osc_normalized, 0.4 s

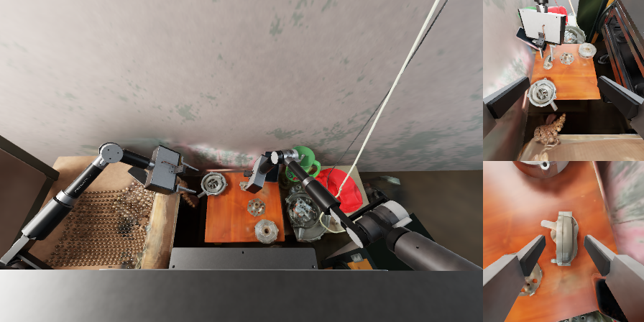R 584 -27 58, 10 33 -94, 96 -29 0, 46. L 496 189 266, 1 -71 -71, -100 -1 0, 82. Base. Camera 146 0 978, 52 1 -85, 0 -100 -1

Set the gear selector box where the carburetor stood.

[0.005, 0.003, -0.115, -0.001, -0.008, -0.002, 0.94, 0.000, 0.000, 0.000, 0.000, 0.000, 0.000, -1.00, 0.000, 0.000, 0.000]
